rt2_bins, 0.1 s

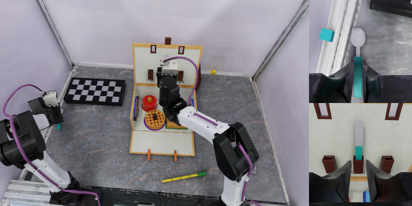R 501 -26 262, 100 4 -2, 4 -100 2, 29. L 360 511 19, 67 22 -71, 25 -97 -5, 14. Camera -83 -12 884, 55 3 -83, 8 -100 2

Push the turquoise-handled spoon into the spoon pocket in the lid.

0 122 123 127 127 134 129 168 129 124 134 128 126 129 255
